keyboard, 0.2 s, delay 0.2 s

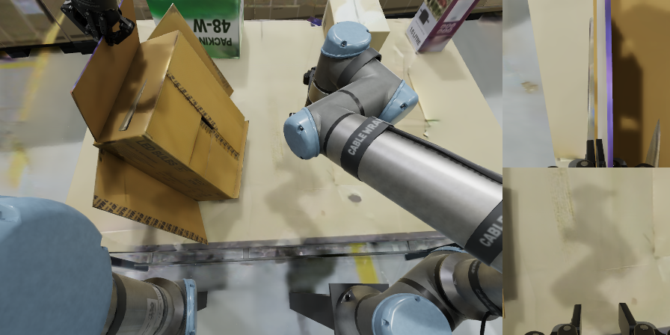R 170 597 387, 1 100 0, 100 -1 -10, 36. L -321 385 486, -31 95 3, 95 31 -9, 5. Camera 900, 1 90 44, 100 -1 0

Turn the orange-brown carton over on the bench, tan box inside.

R> a9 f1 w3 L> a11 f4 w1 l1 x5
